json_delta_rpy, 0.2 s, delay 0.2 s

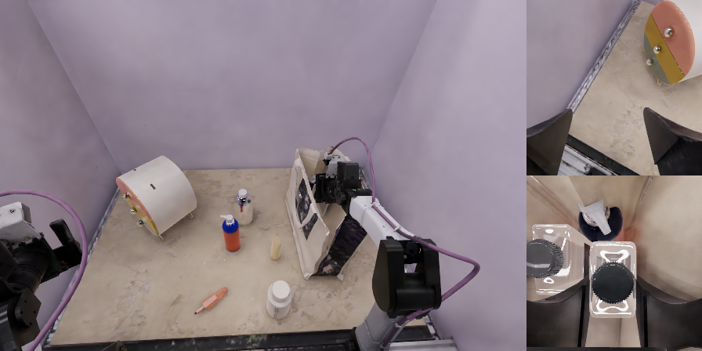R 479 -289 156, 78 13 -62, 11 -99 -7, 44. L 190 409 329, 80 43 -43, 47 -88 0, 87. Camera -86 -33 839, 70 -5 -71, -5 -100 2

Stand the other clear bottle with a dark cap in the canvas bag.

{"right": {"position": {"x": 0.1, "y": -0.4, "z": 0.3}, "grip": 0.00}}
